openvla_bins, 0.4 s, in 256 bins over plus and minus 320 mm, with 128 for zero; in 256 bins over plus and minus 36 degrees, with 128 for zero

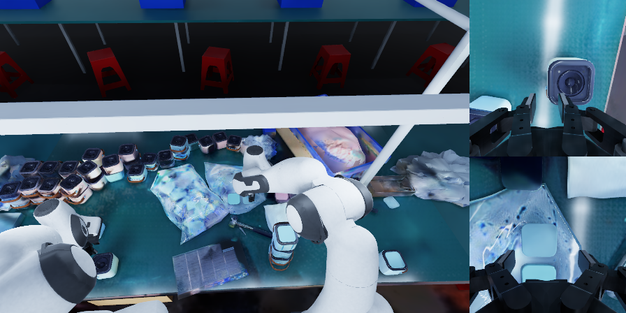R 76 188 1205, -2 66 76, 7 75 -65, 80. L -572 368 958, -1 66 76, 16 75 -65, 30. Camera 1114, 1 -65 -76

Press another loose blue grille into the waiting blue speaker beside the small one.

127 133 141 127 130 128 239 128 128 128 128 128 128 90
